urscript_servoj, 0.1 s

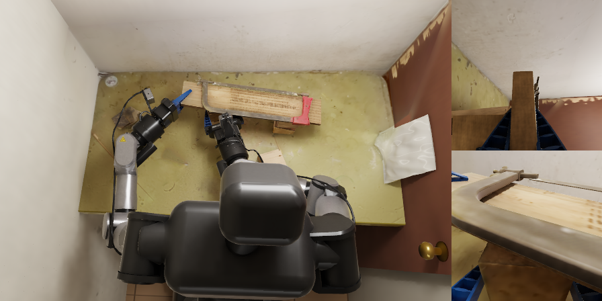R joints -40 -20 69 -90 46 55 0, 483 79 125, 92 34 -21, 35 -94 0, 79. L joints -11 25 6 -86 -69 -44 -90, 509 180 193, 77 -64 -4, 0 -7 100, 21. Camera -27 28 1275, 30 1 -96, 4 -100 0
servoj([-0.7008, -0.3458, 1.2067, -1.5762, 0.8056, 0.9613, -0.0081]) # right
rq_move(54) # right
servoj([-0.1964, 0.4374, 0.1001, -1.5081, -1.2049, -0.7698, -1.5751]) # left
rq_move(202) # left

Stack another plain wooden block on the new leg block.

servoj([-0.7007, -0.3458, 1.2058, -1.5761, 0.8062, 0.9611, -0.0082]) # right
rq_move(0) # right
rq_move(255) # left
